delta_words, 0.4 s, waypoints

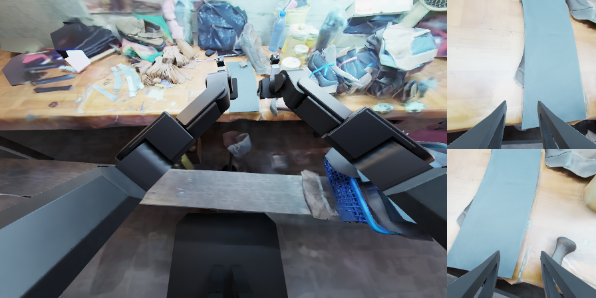R 174 395 495, -18 76 62, 98 6 21, 51. L 15 398 484, 15 76 63, 98 -18 -2, 39. Base. Camera 468, 1 87 49, 100 -1 0

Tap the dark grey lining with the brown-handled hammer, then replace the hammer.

R right 27 down 1 near 14 tipaway 1 ccw 15 tipright 6 open 1 L left 18 up 18 near 10 tipaway 2 open 1 B500500500
